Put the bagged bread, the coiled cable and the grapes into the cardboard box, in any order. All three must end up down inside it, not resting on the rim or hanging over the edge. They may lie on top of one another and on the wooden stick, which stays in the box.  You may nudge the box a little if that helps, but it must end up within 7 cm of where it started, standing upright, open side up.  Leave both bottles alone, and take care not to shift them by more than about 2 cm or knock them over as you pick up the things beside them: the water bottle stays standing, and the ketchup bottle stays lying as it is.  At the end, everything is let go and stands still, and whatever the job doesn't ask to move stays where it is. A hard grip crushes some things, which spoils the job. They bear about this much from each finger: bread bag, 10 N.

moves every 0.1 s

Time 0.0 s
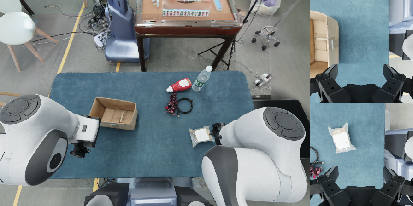C567 R561648265500600497494497400085e556561149 L438648271499600496493496400085e431561156

R511500499 L513505506500501499470
R521500498 L526510513500501497470
R531500498 L537515518500502496473
R538500497 L543519521498502495482
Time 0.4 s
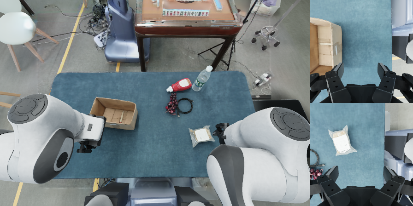C567 R565648265500600497494497400085e556561149 L444650274502600498491499400060e430560159

R540500497 L545521523497502495491
R539500497 L545520524497501495500
R539500497 L545520526497501495500
R539501498 L545519526498501496500
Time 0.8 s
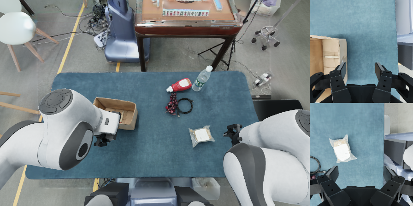C567 R575647264499600497493497400085e556561149 L455654279506600498488499401055e430557167

R539502498 L545519526498501496500
R539502499 L546520526497501495500
R539503500 L546520525497501495500
R539503501 L546521526497501495500
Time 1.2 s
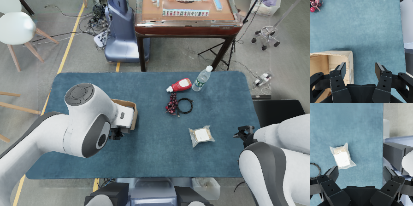C567 R586647262499600497493497400085e556561150 L469659286511599497485499401055e432554180

R540503501 L546521526498501495500
R540503501 L546522526498501495500
R541503501 L546522526498501495500
R541504501 L546523526497501495500
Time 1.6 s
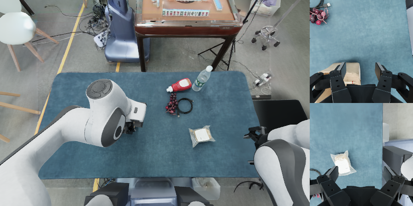C567 R595647262499600497493497400085e556560152 L479664292515599497483500401055e435553190

R541504501 L546523526497501495500
R541504501 L546524526497501495500
R541504501 L546524526498501495500
R542504500 L547525526498501496500
